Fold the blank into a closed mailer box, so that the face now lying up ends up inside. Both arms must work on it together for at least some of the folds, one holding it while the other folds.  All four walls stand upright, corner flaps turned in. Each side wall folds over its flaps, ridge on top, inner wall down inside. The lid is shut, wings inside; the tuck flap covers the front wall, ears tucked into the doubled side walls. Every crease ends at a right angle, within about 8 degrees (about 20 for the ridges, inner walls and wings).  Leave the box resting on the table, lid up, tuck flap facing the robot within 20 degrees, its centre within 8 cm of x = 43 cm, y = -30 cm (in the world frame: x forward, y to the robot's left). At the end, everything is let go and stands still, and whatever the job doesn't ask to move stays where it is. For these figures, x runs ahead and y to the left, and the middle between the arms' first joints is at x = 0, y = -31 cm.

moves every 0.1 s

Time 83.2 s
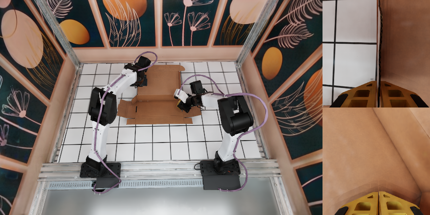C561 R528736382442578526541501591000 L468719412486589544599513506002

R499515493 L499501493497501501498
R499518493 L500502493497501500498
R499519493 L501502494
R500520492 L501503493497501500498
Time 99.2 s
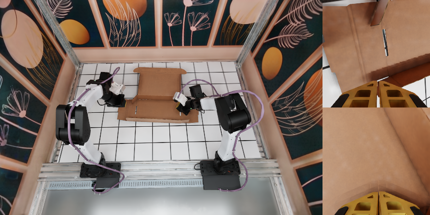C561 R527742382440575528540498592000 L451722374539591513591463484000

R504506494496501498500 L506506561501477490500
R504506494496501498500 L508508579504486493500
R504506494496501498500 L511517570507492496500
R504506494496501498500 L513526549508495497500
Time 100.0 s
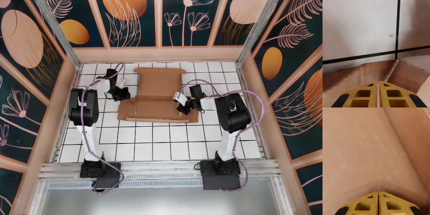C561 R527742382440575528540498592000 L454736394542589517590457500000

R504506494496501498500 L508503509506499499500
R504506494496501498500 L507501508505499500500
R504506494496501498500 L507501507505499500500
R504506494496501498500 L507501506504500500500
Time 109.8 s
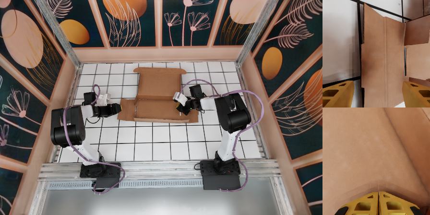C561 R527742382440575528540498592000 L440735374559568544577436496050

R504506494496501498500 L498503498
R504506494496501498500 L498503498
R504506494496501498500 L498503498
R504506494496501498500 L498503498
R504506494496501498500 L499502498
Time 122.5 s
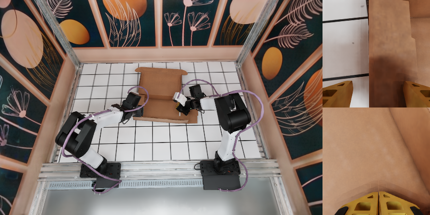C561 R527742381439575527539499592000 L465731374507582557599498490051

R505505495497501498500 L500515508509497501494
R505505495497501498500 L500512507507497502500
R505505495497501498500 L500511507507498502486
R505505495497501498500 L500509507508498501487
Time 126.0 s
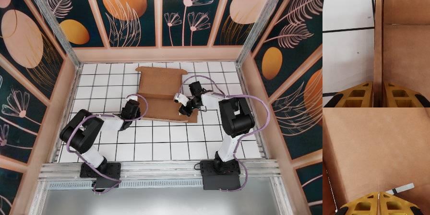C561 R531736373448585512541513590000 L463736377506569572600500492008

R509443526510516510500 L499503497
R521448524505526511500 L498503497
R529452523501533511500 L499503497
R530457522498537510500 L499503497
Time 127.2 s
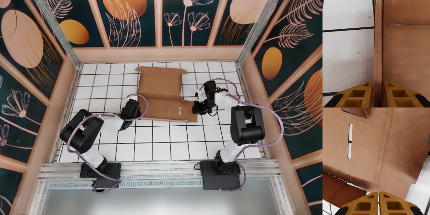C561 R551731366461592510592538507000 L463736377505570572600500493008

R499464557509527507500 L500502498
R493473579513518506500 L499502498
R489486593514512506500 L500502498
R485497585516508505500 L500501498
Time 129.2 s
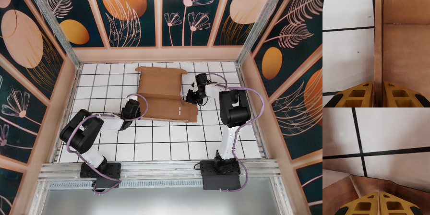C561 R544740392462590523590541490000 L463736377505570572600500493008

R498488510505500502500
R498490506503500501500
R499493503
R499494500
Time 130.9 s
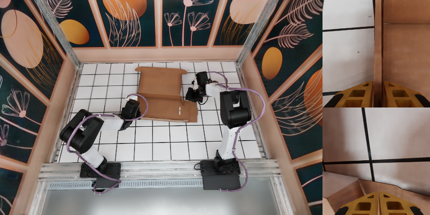C561 R544737394461588526590542491000 L463736377505570571600500493008

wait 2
R495500497500498500500
R491499493500497500500
R487499488
R484500483
R484502482
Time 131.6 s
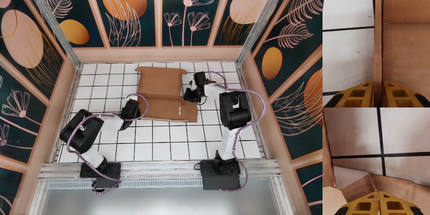C561 R540736391460588525590543494000 L463736377505570571600500493008

R485505483
R485507490
R484506495
R490506498
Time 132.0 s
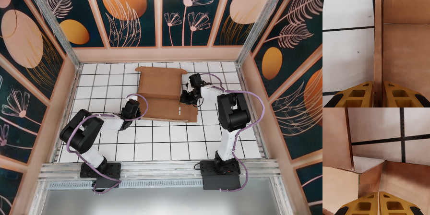C561 R534736388458588523590544494000 L463736377505570571600500493008

R497506500502502498500
R514500501502502498500
R526495501502502498500
R518484490504503501500
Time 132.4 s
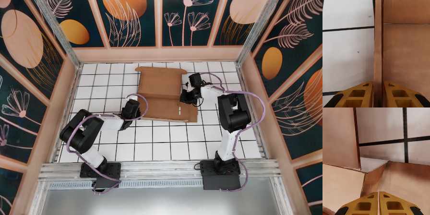C561 R535733389458587525589545493000 L463736377505570571600500493008

R507477477505503503500
R491473461506503507500
R481471458507504511500
R481477458508505513540
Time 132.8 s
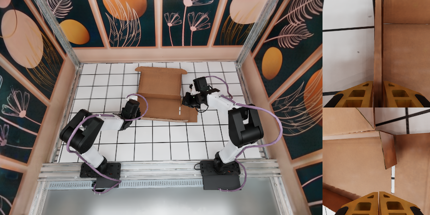C561 R535723376453582532586551494007 L463736377505570571600500493008

R484482463509506513540
R489490476507505510540
R493495476506505509540
R496499473506505508539
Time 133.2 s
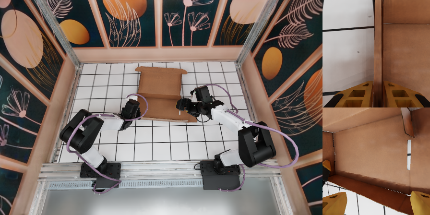C561 R532718365447575538580560494073 L463736377505570571600500493008

R498503471505504506519
R498504470504503504500
R499505472504504501500
R502509471503504500500
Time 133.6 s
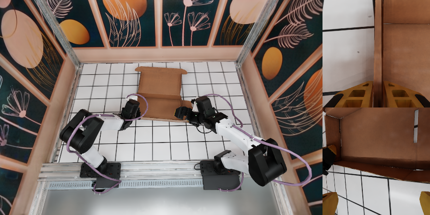C561 R530717352442571539576565496084 L463736377505570571600500493008

R504519484502504499500
R506527496501505498500
R506531504501505497500
R504525506502504497500
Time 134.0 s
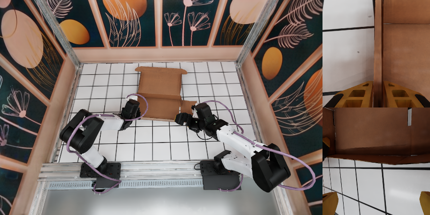C561 R531723347442572539576565494084 L463736377505570571600500493008

R502519509504503498500
R501516510504503498500
R502518509504503498500
R503518508503503498500
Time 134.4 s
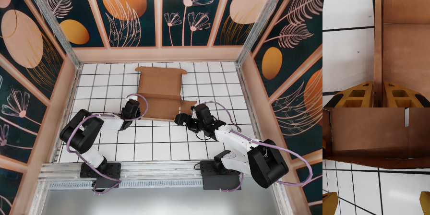C561 R530726348442571540576565494084 L463736377505570571600500493008

R503518507503503498500
R503517507503503498500
R504516507503503498500
R504513506503503498500
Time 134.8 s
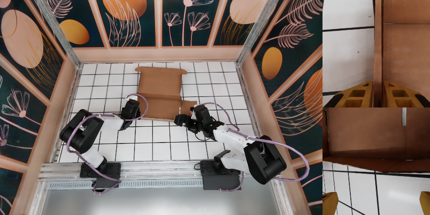C561 R530729349442571540576565494084 L463736377505570571600500493008

R504510506503503498500
R505509505503503498500
R505510504502503497500
R505511504502503497500
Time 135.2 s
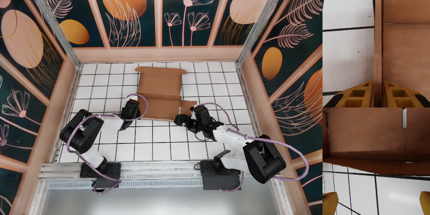C561 R530730349443571541576565494084 L463736377505570571600500493008

R505509503502502497500
R503504503
R501500503
R500499502
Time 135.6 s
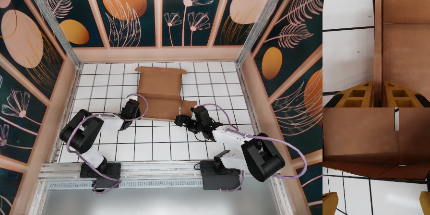C561 R531731350445571543577564494084 L463736377505570571600500493008

hold
hold
hold
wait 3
R489504495499500500460 L500500500500501500510
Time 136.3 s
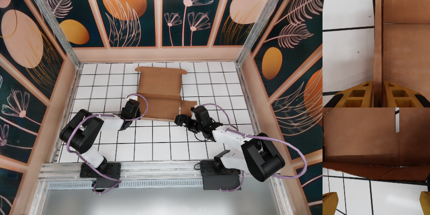C561 R531731351445571544577564494084 L463736377505570571600500493008

R478508491499501500460 L500499501500500500510
R465510491499502501464 L501498502501500499506
R461509496500505502485 L504495505503501498500
R472503505502507503492 L505491509505500498500
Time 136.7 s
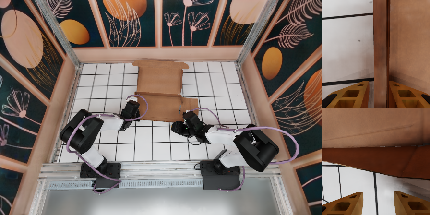C561 R521738344445575537580560496031 L462739374504574567600502492017

R469496512503508504469 L506486514507500497500
R461490518505507505469 L506483516507500497500
R464488517504506505489 L506483516507500497500
R461489517504505505500 L507483516507500497500
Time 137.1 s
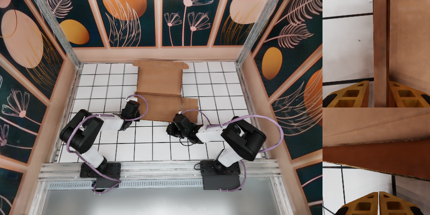C561 R512740345446575539580560495000 L462739374504574567600502492017

R460491519503506505500 L507483516507500497500
R464493516503505504500 L507483516507500497500
R469492515503504504500 L507483516507500497490
R475491515502505504500 L507483516507500497490
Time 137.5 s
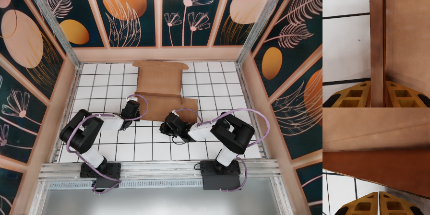C561 R504740347446574541580560495000 L462739374504575566600502492012

R480491514502504504500 L506484515507500497495
R485491511502503504500 L506484515507500497500
R492491514501503503500 L505485514507500497500
R494492519501503503500 L505486513507500497500
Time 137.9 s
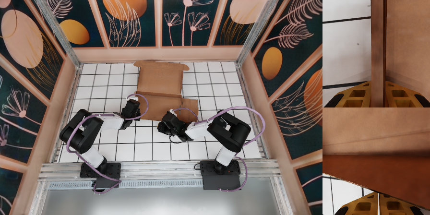C561 R500740349446573542579561494000 L463738375504574567600503491008

R494492521501503503500 L504488511506499497500
R496494520501502502500 L503489510506499497500
R495494516 L503490508505499497500
R494494514 L502493506504499497500
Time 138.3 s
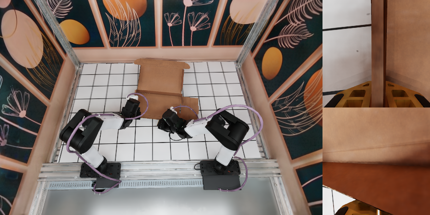C561 R500740353447573544579561492000 L464736377505572569600502491008

R493493511 L501495504502499498500
R494494508 L500497502
R499494495
R505495484
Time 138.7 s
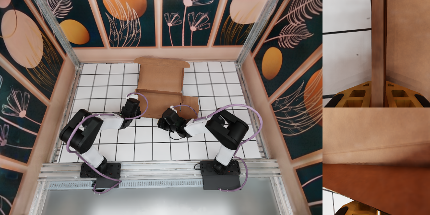C561 R501740354448573545579561492000 L464735378506571570600501491008

R519491480
R529484481500499503500
R521479491501499505500
R525481495500499504540
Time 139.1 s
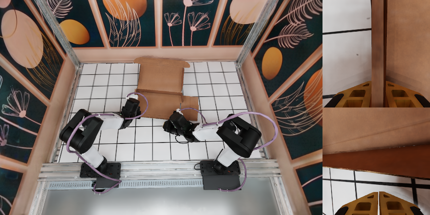C561 R509737350446571546577563493007 L464735378506571570600501491008

R532487495498498501540
R535490492498498500535
R531491494498497500511
R526494494497496499506
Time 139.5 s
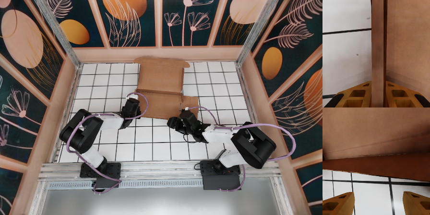C561 R520733350447570548576564492049 L464735378506571570600501491008

R523497495497496499500
R519498493497495499500
R515499492497495500500
R509499492497495500500
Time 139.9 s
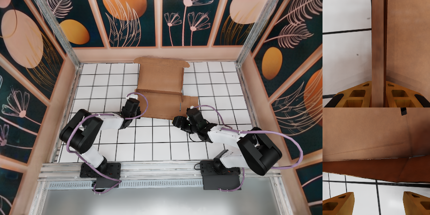C561 R526732351447571547577563492049 L464735378506571570600500492008

R506499493497496501535
R506498494498496501535
R508497496498497501519
R508496497498497501500
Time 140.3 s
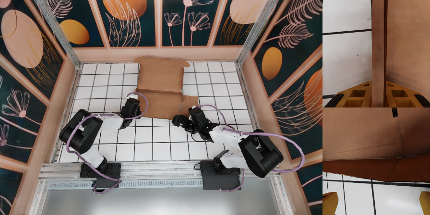C561 R529732351447571546578563492084 L464735378506571571600500492008

R507496496498497501500
R505497495498497501500
R502496495499497502500
R500497495499497502500
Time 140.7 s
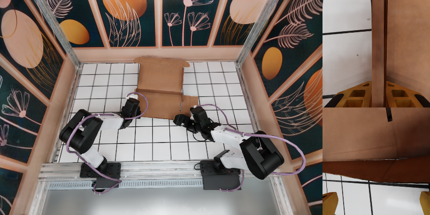C561 R530732351447572546578562492084 L464735378506571571600500492008

R499497495498497502500
R499497495498498502500
R499497496
R499497497
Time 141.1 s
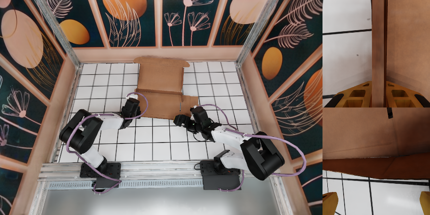C561 R530732351446571544577563492084 L464735378506571571600500492008

R499498498
hold
hold
hold
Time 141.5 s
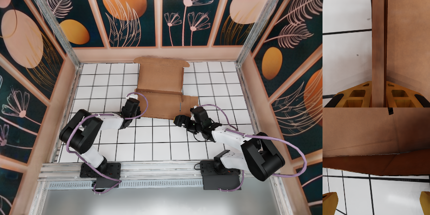C561 R530732350445572543577563492084 L464735378506571571600500492008

R500498501
R500498502
R500498502
hold
